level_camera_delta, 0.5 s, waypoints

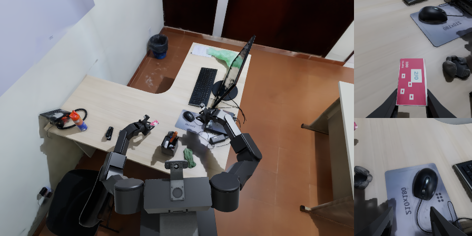R 144 1168 772, -64 64 42, 55 0 83, 45. L -184 1224 729, 63 57 53, 65 -2 -76, 31. Camera 1321, 0 84 54, 100 1 0

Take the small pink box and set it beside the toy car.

R602512506505568503508 L355536474500436502495
